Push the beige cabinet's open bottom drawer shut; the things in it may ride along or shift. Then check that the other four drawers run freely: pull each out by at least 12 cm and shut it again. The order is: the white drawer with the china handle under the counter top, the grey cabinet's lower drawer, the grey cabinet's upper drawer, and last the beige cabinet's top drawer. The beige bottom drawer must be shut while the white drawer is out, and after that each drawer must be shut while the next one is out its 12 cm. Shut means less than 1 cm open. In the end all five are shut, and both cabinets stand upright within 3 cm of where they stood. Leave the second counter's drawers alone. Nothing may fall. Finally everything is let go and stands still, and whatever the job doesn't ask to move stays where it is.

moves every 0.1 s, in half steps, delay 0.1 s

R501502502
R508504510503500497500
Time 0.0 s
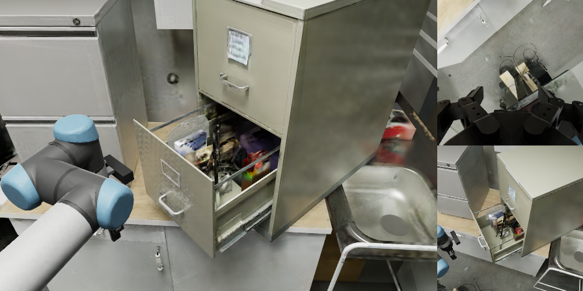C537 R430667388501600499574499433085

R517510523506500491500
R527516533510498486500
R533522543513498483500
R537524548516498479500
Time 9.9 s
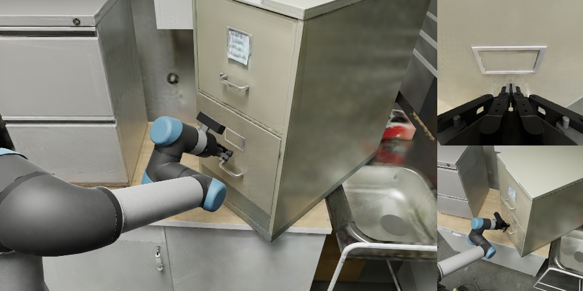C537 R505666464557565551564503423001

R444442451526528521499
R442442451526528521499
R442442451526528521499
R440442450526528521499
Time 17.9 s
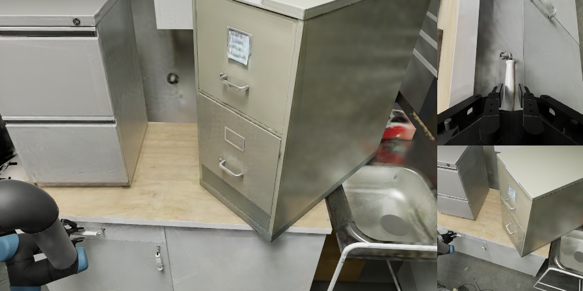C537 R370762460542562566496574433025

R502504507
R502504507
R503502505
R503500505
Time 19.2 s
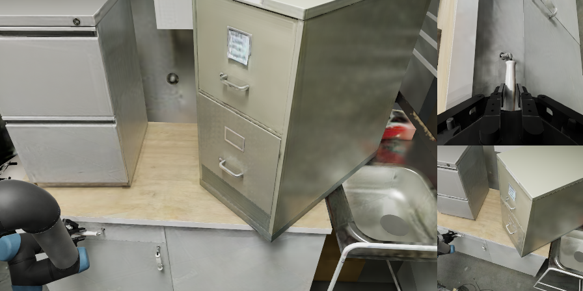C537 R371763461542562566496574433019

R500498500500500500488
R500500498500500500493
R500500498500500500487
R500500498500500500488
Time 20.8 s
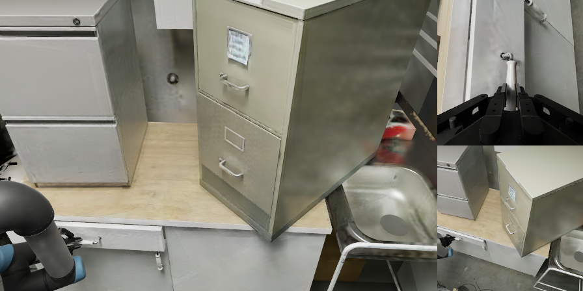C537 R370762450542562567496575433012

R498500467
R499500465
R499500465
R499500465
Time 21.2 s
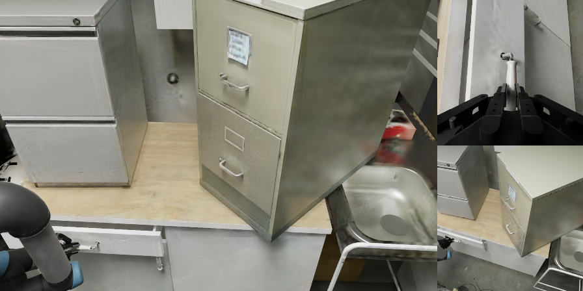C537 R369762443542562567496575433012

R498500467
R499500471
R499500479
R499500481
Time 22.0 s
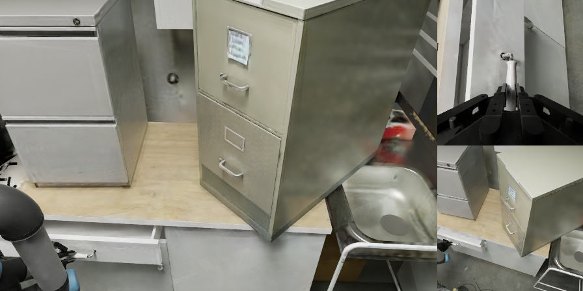C537 R369762436542562567496575434012

R500500482
R500500484
R500500485
R499500487
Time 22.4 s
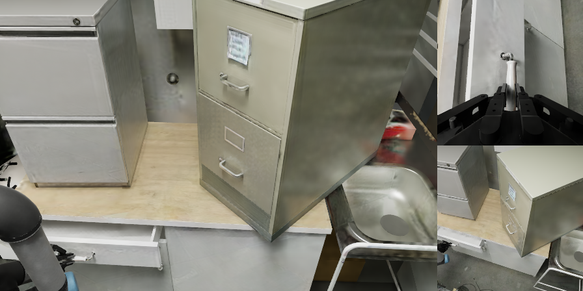C537 R369762434542562567496575434012

R499500487
R499500487
R500500490
R500500490
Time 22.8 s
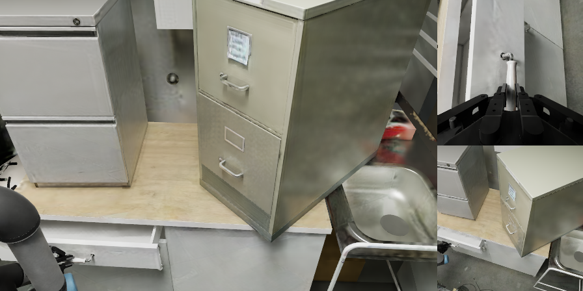C537 R369762432542562567496575434012

R500500492
R500500490
R500500492
R500500490
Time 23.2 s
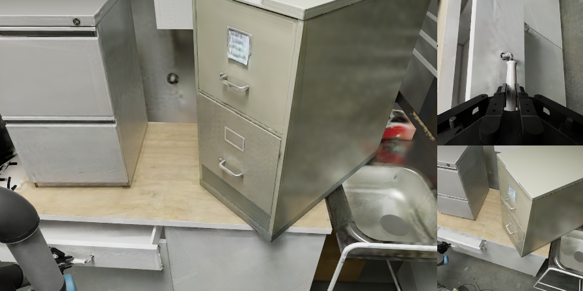C537 R369762431542562567496575434012

R500500492
R500500492
R500500492
R500500492
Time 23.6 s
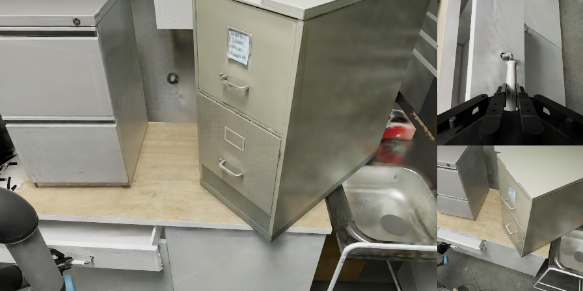C537 R369762430542562567496575434012

R500500490
R500500492
R500500492
R501500496
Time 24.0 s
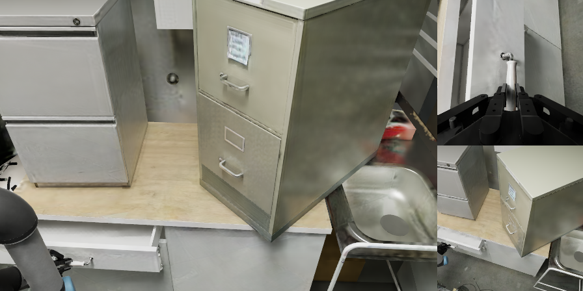C537 R368762429542562567496575434012

R501500496
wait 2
R500500500
R501500504
R501500513
R501500519
R501500527
R502500532
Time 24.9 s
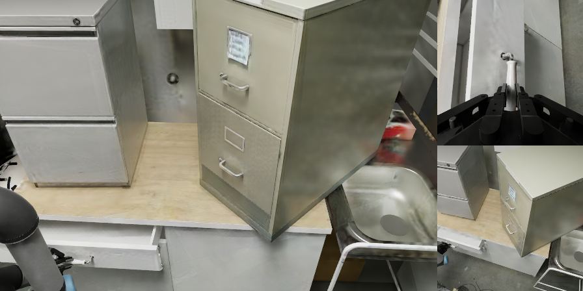C537 R369762432542562567496574433012

R503500536
R502500533
R502500533
R503500530
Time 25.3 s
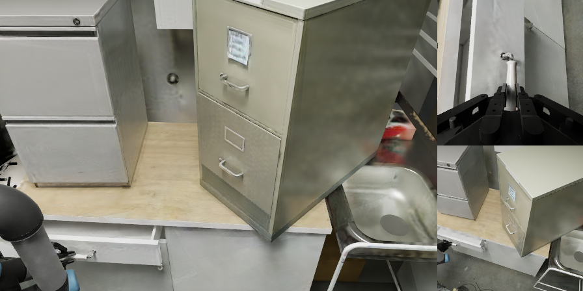C537 R369762437542562567496574433012

R502500532
R502500532
R501500535
R501500535
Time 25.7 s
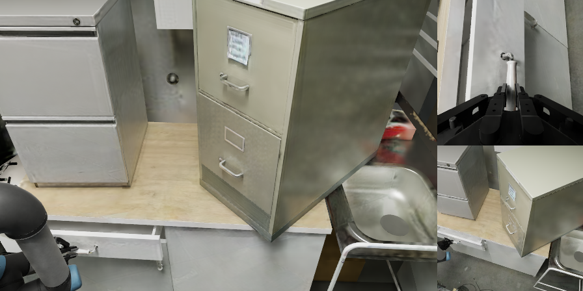C537 R369762443542562567496574433012

R503500536
R503502530
R501502529
R502500532
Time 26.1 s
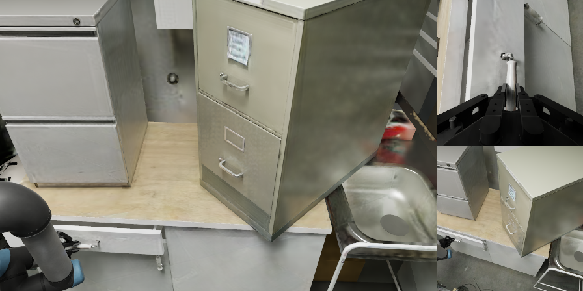C537 R370762449542562567496574433012

R502500533
R502502533
R501502535
R502500532
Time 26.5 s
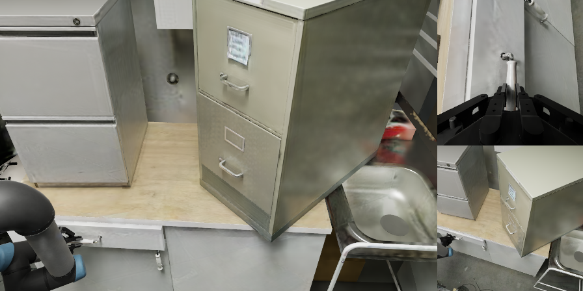C537 R370762454542562567496574433012

R501502527
R502502525
R502500523
R501500519
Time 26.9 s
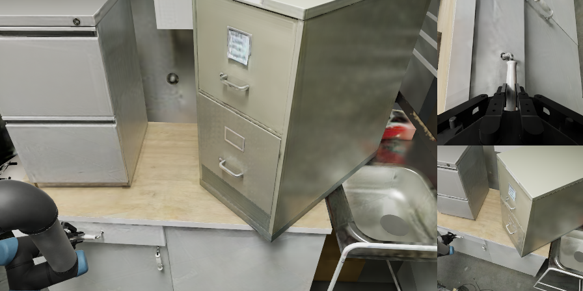C537 R370762459542562567496574433012

R500502515
R501502513
R502500509
R500500506
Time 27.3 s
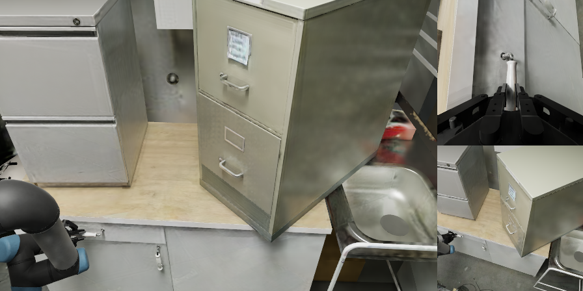C537 R370762461542562567496574433012

R500502506
R500502506
R501500504500500500517
R500502502500500500517
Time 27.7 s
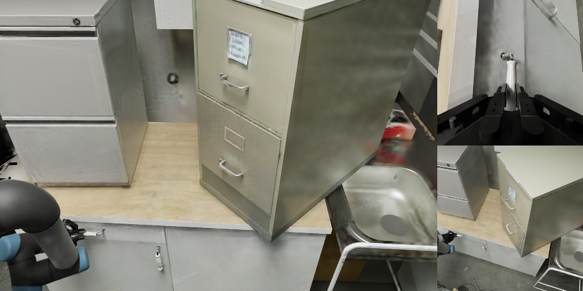C537 R370762461542562567496574433012

R500502502500500500517
R500500502500500500510
hold
hold
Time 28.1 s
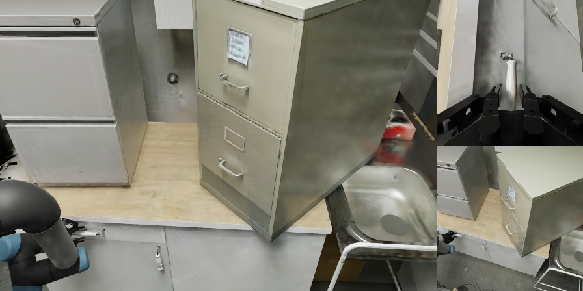C537 R370762461542562567496574433029

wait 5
R500482485
R499466471
R496436451
R494418443
R491402446512496501500
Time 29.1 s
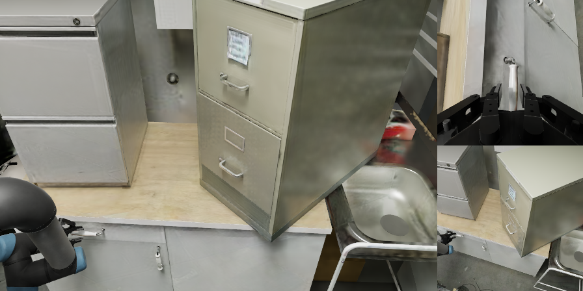C537 R370753454542562567496574433029

R490398456522492501500
R491398471533486500508
R490394481535486500508
R491394496539484501512
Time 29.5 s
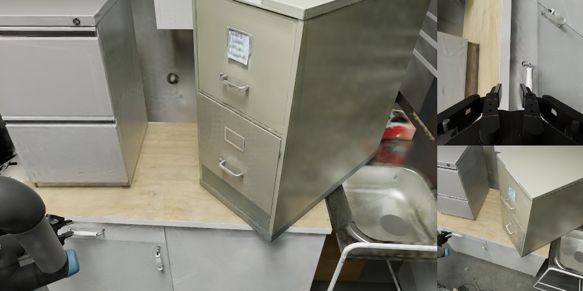C537 R369734449536549579500585447036

R491392504539484501505
R490394516539484499509
R492394523537484499505
R492398533537484501508
